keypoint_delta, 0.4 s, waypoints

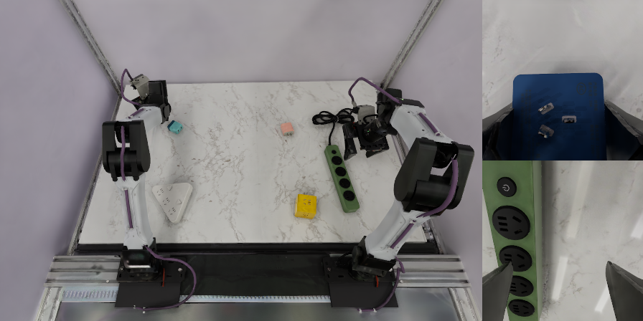R 371 777 466, -17 96 22, 97 13 18, 79. L -385 814 705, -59 52 62, 73 1 68, 61. Camera 855, -2 87 50, 100 3 0

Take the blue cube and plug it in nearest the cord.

R474476504469479504472501517 L506462493477507471535511526
